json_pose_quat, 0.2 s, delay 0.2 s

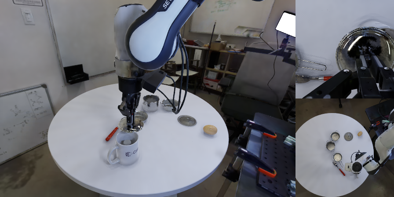R 546 216 150, -2 2 -100, -31 95 2, 12. Camera 243 527 463, 53 -71 -47, -79 -62 5
{"arm": {"position": [0.546, 0.216, 0.150], "rotation": [0.007, 0.157, -0.988, -0.010], "gripper": 0.012}}

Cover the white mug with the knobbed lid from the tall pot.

{"arm": {"position": [0.532, 0.250, 0.134], "rotation": [0.001, 0.152, -0.988, -0.001], "gripper": 0.000}}
